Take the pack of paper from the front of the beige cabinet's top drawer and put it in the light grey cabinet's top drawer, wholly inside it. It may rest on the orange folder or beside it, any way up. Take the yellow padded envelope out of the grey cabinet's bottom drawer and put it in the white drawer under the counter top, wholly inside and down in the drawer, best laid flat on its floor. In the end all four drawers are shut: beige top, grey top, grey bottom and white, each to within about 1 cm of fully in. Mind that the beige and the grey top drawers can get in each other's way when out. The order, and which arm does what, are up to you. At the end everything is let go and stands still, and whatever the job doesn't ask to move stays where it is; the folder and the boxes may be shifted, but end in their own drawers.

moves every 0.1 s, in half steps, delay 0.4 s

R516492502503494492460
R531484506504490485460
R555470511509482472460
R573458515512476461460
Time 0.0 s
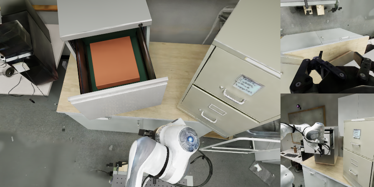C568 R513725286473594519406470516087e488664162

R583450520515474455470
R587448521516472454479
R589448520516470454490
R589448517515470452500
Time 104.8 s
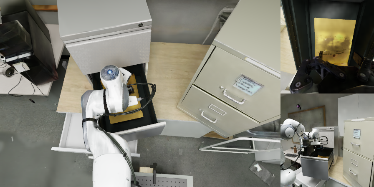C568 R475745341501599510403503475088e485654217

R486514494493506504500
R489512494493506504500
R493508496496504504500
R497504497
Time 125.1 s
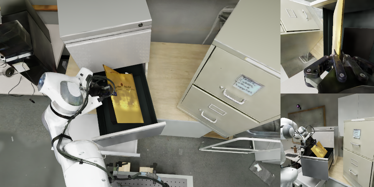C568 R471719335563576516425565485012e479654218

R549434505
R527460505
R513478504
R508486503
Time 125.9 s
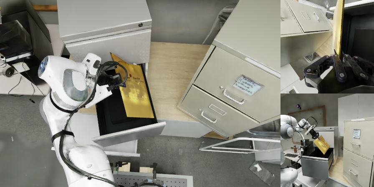C568 R483696336562577515425564485012e482653214

R504496507
R503500506
R500502503
hold
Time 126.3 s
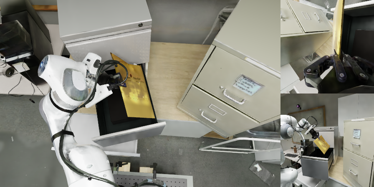C568 R484695336563577514425564483012e482653215

hold
hold
hold
hold
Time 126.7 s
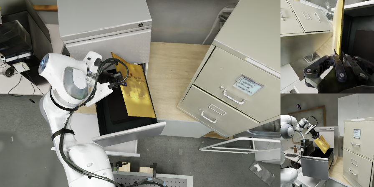C568 R485695336563577514425564483012e482654215

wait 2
R517496475
R533492451501500501490
R548490429
R558492410
R561496399500498503490
R547504419
R547508419
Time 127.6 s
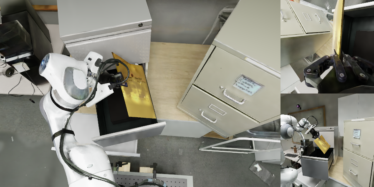C568 R486694335563577513425564484012e482653214

R547512419
R554512412499496504490
R545512429501496504490
R548510426501496504490
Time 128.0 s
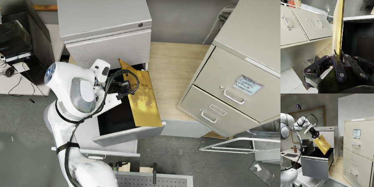C568 R494691324563577513425564485012e487653203

R549510422501494504490
R554510415501494504490
R544512430500496503490
R546512427
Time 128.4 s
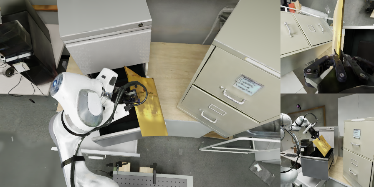C568 R500690314562578512424563485012e490653192

R549512424500496503490
R555512419
R545512434
R546510430501494501490
